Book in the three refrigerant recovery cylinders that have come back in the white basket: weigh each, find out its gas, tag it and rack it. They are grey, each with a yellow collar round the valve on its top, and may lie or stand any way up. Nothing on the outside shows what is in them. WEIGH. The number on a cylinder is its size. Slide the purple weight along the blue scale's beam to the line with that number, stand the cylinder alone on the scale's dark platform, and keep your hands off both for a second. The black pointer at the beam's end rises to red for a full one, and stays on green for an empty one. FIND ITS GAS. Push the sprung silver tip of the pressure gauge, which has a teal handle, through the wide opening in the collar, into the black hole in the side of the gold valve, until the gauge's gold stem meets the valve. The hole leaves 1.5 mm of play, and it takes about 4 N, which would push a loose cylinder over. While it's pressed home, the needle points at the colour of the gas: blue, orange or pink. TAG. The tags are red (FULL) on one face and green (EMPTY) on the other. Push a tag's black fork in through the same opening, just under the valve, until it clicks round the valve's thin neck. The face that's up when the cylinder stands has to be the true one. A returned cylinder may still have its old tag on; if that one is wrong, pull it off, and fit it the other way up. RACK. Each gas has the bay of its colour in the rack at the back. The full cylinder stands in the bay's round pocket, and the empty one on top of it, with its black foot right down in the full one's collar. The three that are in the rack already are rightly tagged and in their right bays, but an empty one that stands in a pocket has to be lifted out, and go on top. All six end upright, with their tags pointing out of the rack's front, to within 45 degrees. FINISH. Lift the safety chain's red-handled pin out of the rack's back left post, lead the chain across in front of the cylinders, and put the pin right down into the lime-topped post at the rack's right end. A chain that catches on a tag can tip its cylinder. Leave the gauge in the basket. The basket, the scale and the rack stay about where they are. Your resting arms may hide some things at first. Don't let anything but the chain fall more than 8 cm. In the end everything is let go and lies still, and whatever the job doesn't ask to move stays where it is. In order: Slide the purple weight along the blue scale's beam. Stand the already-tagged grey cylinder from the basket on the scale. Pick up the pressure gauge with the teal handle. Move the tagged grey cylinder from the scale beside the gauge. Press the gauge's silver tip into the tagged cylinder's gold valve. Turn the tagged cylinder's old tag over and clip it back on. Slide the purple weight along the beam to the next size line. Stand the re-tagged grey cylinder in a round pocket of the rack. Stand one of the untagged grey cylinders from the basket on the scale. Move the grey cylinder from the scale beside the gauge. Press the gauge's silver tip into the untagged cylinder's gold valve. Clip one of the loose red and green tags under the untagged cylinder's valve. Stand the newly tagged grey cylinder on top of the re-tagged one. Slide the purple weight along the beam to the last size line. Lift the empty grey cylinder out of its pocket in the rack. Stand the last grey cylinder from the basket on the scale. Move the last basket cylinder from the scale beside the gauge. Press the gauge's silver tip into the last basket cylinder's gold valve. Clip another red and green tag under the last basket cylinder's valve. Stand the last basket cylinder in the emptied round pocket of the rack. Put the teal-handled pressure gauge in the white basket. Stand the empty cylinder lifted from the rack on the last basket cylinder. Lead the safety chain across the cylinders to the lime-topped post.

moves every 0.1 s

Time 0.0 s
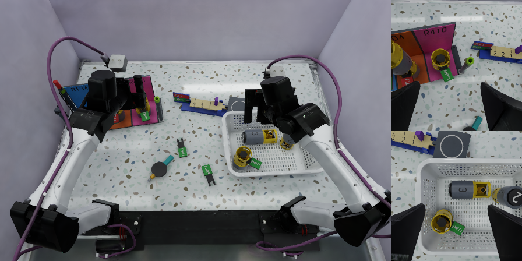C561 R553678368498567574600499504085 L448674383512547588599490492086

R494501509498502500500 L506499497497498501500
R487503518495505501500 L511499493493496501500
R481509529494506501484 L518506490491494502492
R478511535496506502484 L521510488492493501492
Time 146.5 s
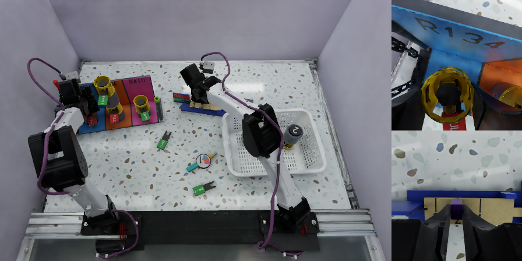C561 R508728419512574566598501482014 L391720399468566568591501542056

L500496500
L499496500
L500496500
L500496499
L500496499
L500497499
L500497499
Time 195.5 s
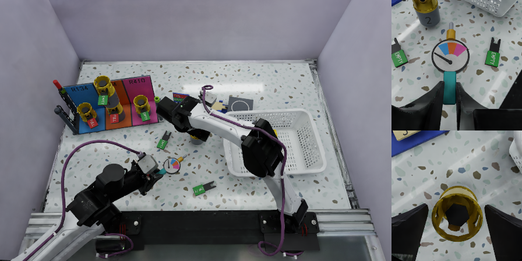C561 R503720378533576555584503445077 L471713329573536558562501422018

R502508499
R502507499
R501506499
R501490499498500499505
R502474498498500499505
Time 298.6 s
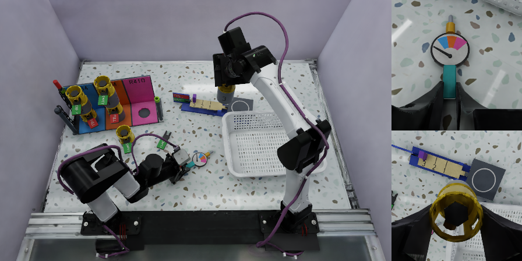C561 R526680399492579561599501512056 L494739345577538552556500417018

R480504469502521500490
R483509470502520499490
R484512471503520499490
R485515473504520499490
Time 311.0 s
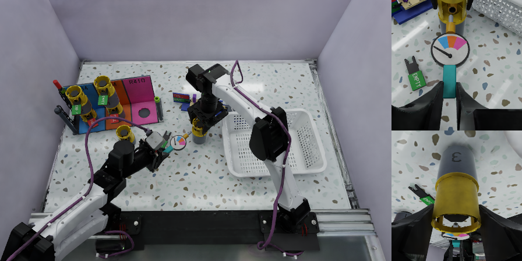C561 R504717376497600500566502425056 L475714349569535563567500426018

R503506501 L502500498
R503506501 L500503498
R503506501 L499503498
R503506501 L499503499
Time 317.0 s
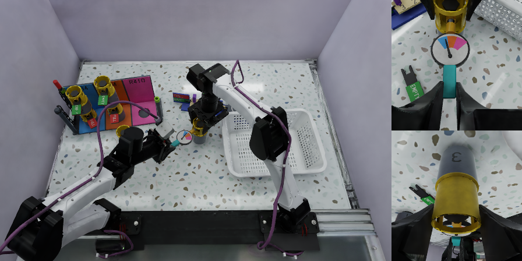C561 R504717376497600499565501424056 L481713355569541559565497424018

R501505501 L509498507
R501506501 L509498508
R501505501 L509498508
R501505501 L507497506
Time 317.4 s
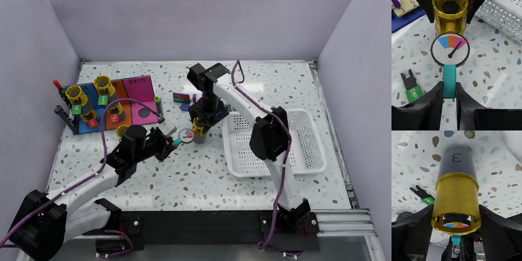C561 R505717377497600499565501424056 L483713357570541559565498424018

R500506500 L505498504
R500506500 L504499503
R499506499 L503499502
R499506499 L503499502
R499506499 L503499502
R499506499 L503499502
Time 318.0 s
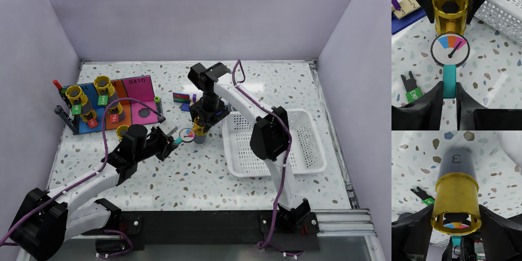C561 R506717377497600500564501424056 L483713357570541559565498424018

R498506499 L503499502
R498506498 L502499501
R497506498 L502499501
R497506498
R497506498
R497507498
R497507498 L496500497
R497507498 L492501494501499499490
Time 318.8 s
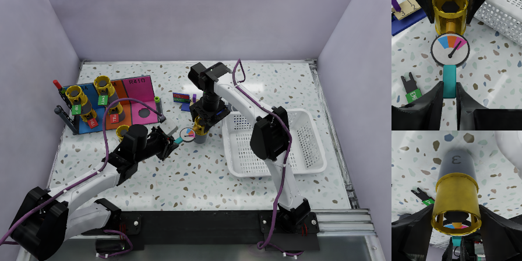C561 R506717378498600500564501423056 L483713358570541559565498424018

R497507497 L488502490501498498490
R496506497 L485503486502498498490
R496506497 L482505482503498497490
R497507497 L481506480504498497490
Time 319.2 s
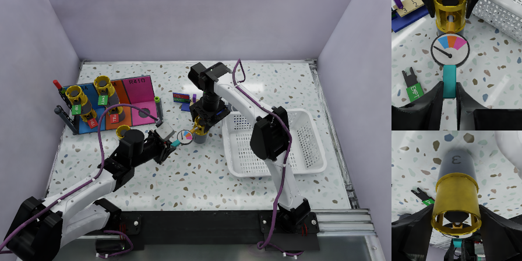C561 R506717378498600500564501423056 L481713354569538561566500425018

R497507497 L481508479505498496490
R497506498 L480511478505498496490
R497507497 L493516472501504498490
R497506497 L507519466498510500490
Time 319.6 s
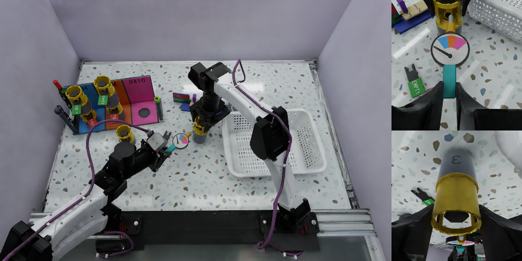C561 R506717378498600500564501423056 L478711349571529564566503425018

R496506498 L512519469496512502490
R497507498 L519523467494514503490
R497507497 L520525469494514503490
R497506497 L524526475495513503490
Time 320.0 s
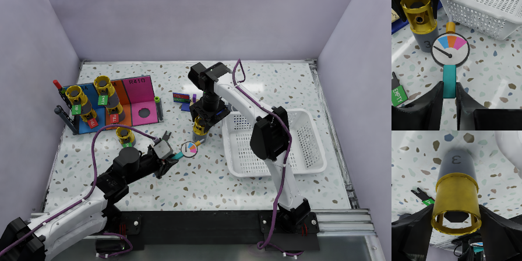C561 R506717378498600500564501423056 L485712341580529553554503416018

R497507497 L524524484496510502490
R497507497 L521523496497505501490
R497506497 L519517504
R497506497 L516511509502499498490
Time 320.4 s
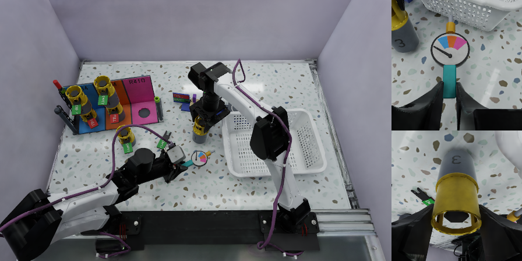C561 R506717378498600500564501424056 L493720339582536544547500412018

R497506497 L515507512503498496490
R497506498 L512507514503497496490
R497506498 L510509514503496496490
R497506498 L506511512502496497490
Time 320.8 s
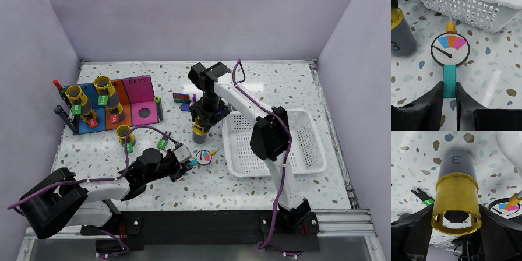C561 R506717378498600500564501424056 L497726342582536545549500413018

R497506498 L504512510502496498490
R497506498 L500513508501496498490
R497506498 L497515506501496499490
R497506498 L495516503500496500490
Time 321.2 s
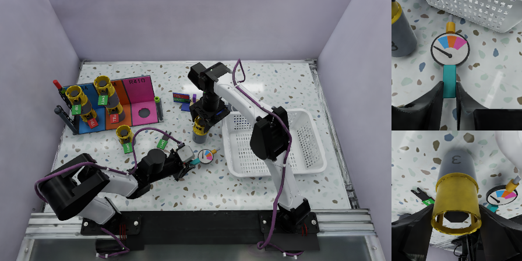C561 R506717378498600500564501424056 L499730345580535548551501414018

R497506498 L492517500499496500490
R497506498 L490517497498496501490
R497506498 L488518495498497501490
R497506498 L487517494497497502490
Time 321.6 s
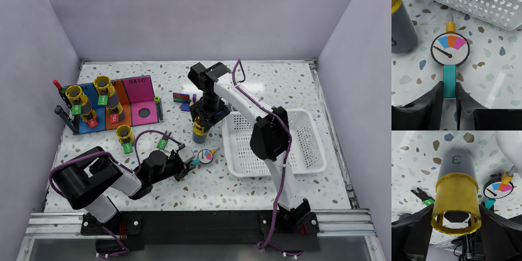C561 R506717377498600500564501424056 L499733346579535550553501415018

R497506498 L487515493497498502490
R497506498 L487512492497498502490
R497506498 L487511492497498502490
R497506498 L487512492497498503490
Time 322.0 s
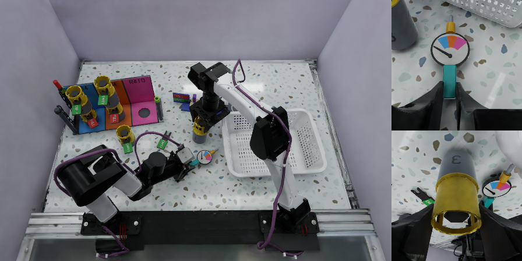C561 R506717377498600500564501424056 L498735346579535551554501416018

R497506498 L488512492497499503490
R497506498 L488511492497499503527
R497506498 L488511492497499503527
R497506498 L488511492497499503525
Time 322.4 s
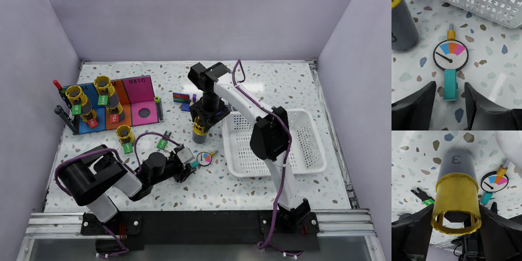C561 R506717377498600500564501424056 L498735346579534551554501416042

R497506498 L488512491496499503500
R497506498 L489496492496499503500
R497506498 L493476496498499502500
R497506498 L490469504498493501500
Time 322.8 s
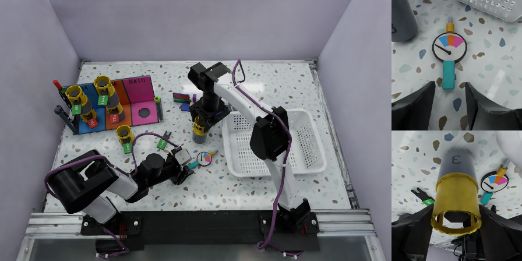C561 R506717377498600500564501424056 L496735344578537551554500416044

R497506498 L485473510497487502500
R497506498 L474493518493482506507
R497506498 L464506524491480508507
R497506498 L463506526493481507505
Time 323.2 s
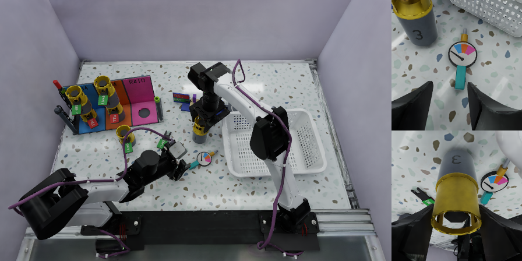C561 R506717377498600500565501424056 L492726346573535559563500422050

R497506498 L462501530495481505505
R497506498 L464497531496483503505
R497506498 L464495532497484502500
R497506498 L473494525498488501500
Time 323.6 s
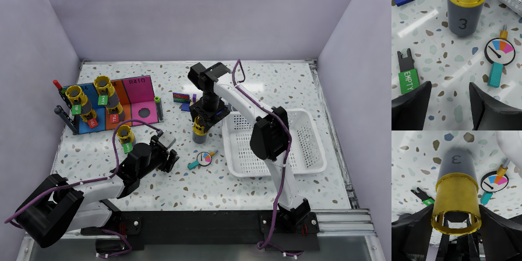C561 R506717377498600500565501424056 L478728356557541571578500438054

R497506498 L478494521499490501500
R497506498 L482494518499491501500
R497506498 L482493520500491501500
R497506498 L482493520500491500500
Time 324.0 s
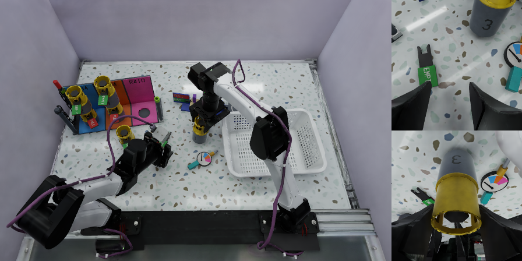C561 R506717377498600500565501424056 L472728360550542575583500445054

R497506498 L486495517500492500500
R497506498 L488497514499493501500
R497506498 L491498513499493501500
R498506498 L491498513499492500500
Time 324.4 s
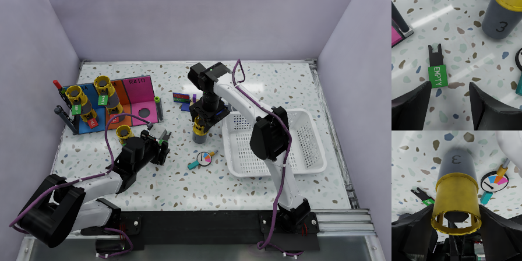C561 R506717377498600500565501424056 L469728363546543578586500449054

R498506498 L491500513499490500500
R497506498 L491500513499489500500
R497506498 L492498513501490500500
R498506498 L495493512502493499500
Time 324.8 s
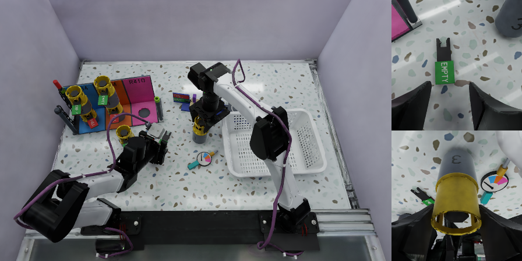C561 R506717377498600500565501424056 L466731364539546580590500456054

R498506498 L497490511503495499500
R498506498 L499490510503497499500
R498506498 L500490509502498499500
R498506498 L501491509502498499500
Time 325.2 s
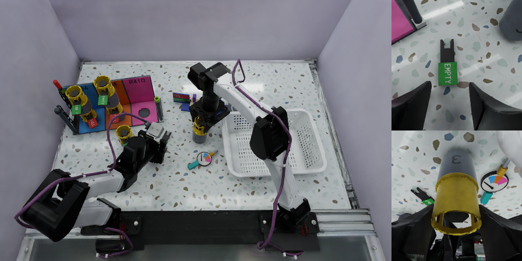C561 R506717377498600500565501424056 L466731364537546581591500458054

R498506498 L501491508
R498506498 L501495505
R498506498
R498506498 L499502499
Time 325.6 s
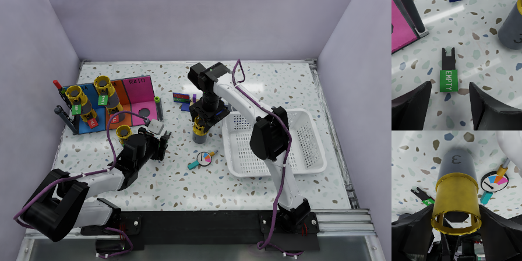C561 R506717377498600500565501424056 L467728367536543582591500459054

R498506498 L499503499
R498506498 L499503499
R498506498 L499503498
R498506498 L500502498
R498506498 L500502498
R498506498 L500502499
R498506498
